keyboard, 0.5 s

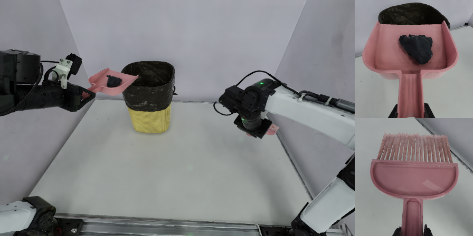R 291 454 449, 44 81 40, 69 -2 -72, 21. L -274 306 450, 38 47 80, 90 0 -43, 25. Camera 682, 1 66 75, 100 -2 0

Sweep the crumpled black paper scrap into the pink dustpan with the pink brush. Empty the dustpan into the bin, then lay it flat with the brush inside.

R> x21 L> d46 r10 w96 k1 x25
